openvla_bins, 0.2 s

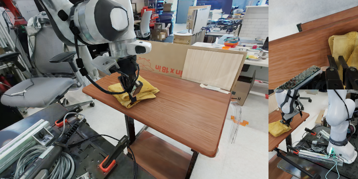R -6 35 505, 14 89 44, -56 -30 77, 9. Camera 332, -7 -84 -54

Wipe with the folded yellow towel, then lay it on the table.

128 128 128 128 128 128 0
